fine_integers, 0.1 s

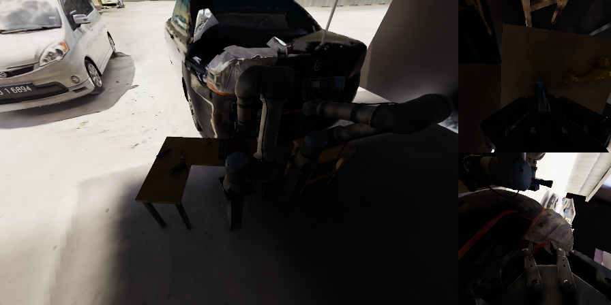R 362 -235 968, 79 52 -32, 6 45 89, 42. L 322 -85 528, -1 -3 -100, -96 27 0, 15. Camera -509 482 1448, 66 -24 -71, -35 -94 0
36190,-23453,96829,6534,19889,11787,4172,32161,-8484,52819,18752,-24847,289,1549

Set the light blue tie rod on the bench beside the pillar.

36188,-23453,96833,6524,19894,11787,4182,32140,-8475,52615,18750,-24839,275,35
